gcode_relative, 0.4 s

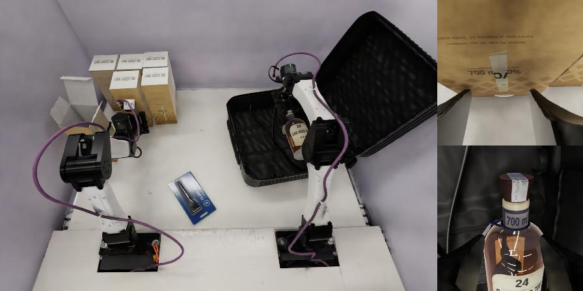R 512 -317 117, 40 -25 -88, 15 -93 33, 62. L 502 355 56, 93 7 -35, 7 -100 0, 62. Camera -108 10 852, 52 -2 -85, -1 -100 1

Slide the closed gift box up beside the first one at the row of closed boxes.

T1 G91 G1 X1.2 Y-5.0 Z-6.1 A-0.4 B0.4 C-0.5 S61.7
T2 G91 G1 X-5.6 Y-3.1 Z1.5 A0.2 B0.2 C0.0 S62.0
